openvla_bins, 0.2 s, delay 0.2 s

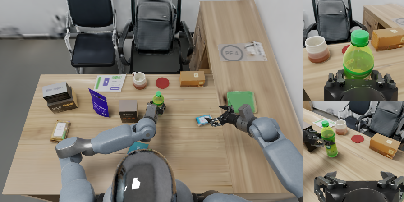R 304 56 1097, -45 -18 87, 79 -54 30, 103. L 40 7 1257, 22 -40 89, 97 21 -14, 60. Camera 1197, -1 -50 -87

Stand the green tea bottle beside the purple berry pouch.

128 128 128 128 128 128 254 126 112 101 128 128 128 46
